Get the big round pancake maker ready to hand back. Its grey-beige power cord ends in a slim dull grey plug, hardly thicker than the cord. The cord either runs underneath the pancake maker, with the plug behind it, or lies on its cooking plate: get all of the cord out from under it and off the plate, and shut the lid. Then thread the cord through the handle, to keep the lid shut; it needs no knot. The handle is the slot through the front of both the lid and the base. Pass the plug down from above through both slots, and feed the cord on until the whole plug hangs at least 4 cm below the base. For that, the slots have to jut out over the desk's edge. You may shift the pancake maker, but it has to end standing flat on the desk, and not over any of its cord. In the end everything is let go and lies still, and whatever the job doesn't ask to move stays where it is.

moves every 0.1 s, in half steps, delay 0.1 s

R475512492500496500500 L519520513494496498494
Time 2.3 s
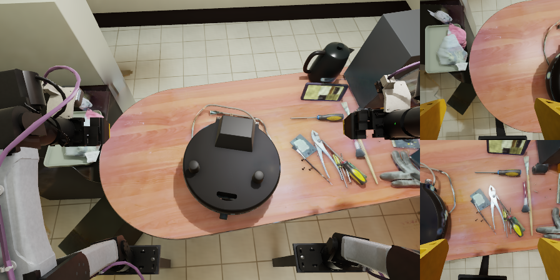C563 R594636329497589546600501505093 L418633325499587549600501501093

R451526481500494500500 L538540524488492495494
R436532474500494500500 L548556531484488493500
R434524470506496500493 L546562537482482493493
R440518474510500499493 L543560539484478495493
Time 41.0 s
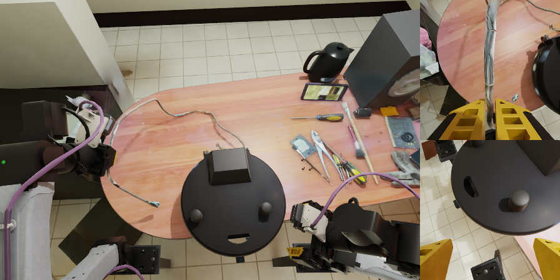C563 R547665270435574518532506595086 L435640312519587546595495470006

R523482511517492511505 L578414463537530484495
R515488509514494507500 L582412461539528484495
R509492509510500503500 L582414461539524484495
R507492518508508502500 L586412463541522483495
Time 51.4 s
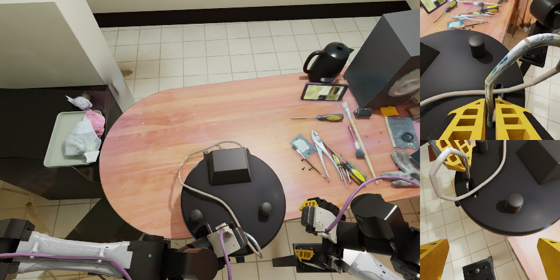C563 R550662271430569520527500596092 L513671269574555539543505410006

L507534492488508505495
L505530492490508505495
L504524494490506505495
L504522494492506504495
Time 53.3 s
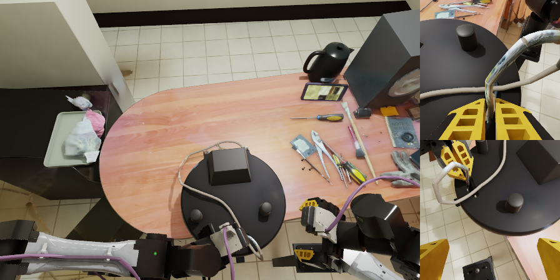C563 R550662271430569520527500596092 L514676267574559532540500408009

L498502502502500500517
hold
hold
hold
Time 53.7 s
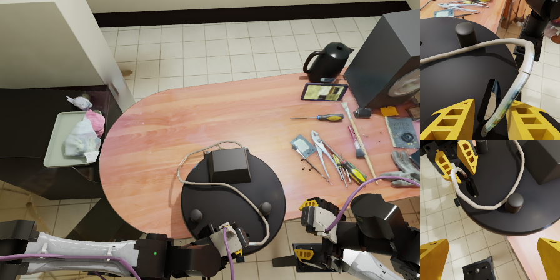C563 R550662271430569520527500596092 L514677267574559532540500408030

L478466495500500500514
L455436491500500500514
L429412484502500498518
L419402481502498498511
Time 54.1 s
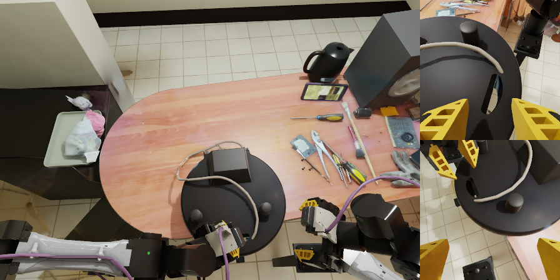C563 R550662271430569520527500596092 L510673267574559531539500408046

L411426483502496504513
L409454494503494510508
L414472501503492512505
L436482504503492512500
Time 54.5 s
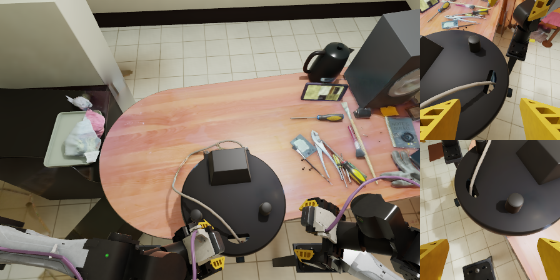C563 R550662271430569520527500596092 L499660263577556529537497407061

L446478505502492508508
L452474505504492506508
L454472505504494502500
L458470507504494500500
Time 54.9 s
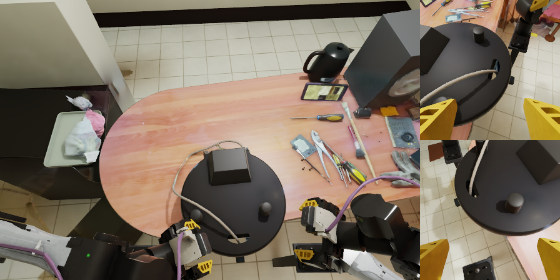C563 R550662271430569520527500596092 L493659262575559529537499407069

L462472508504492500500
L468472508504492500500
L470476508504494500500
L471476510502492498500
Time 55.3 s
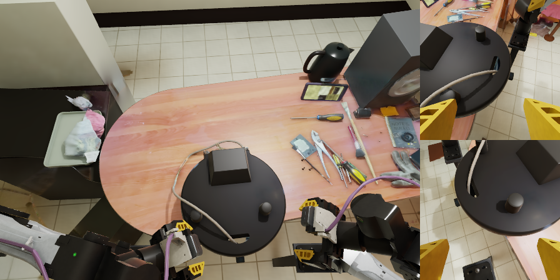C563 R550662271430569520527500596092 L489656261575559529537499407069

L470472508502494498500
L476472507502494498500
L481476509504494498500
L485480511504494498500
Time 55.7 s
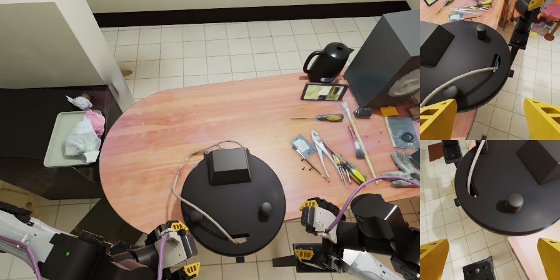C563 R550662271430569520527500596092 L486655261574560529538499407069

L487482511504494496500
L489480511504494496500
L489480511504494496500
L491482509502496496500
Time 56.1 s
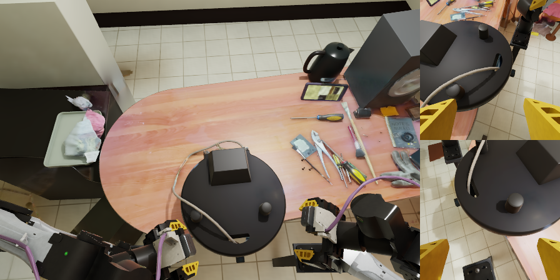C563 R550662271430569520527500596092 L485655261574560531539500408069

L494488506
L496496504
hold
hold
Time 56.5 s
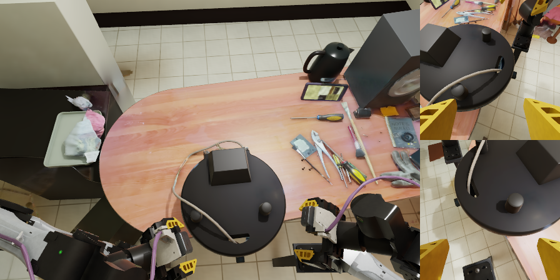C563 R550662271430569520527500596092 L484653262575558532540500408069

hold
hold
hold
hold
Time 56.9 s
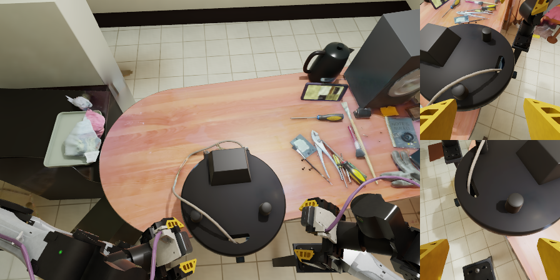C563 R550662271430569520527500596092 L484653262575558532540500408069

hold
hold
hold
hold
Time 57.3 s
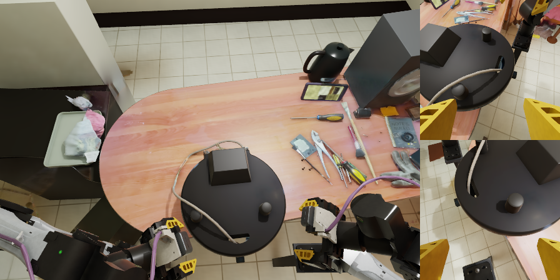C563 R550662271430569520527500596092 L484653262575558532540500408069

hold
hold
hold
hold
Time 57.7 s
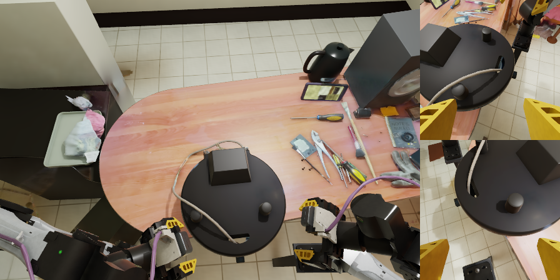C563 R550662271430569520527500596092 L484653262575558532540500408069

done
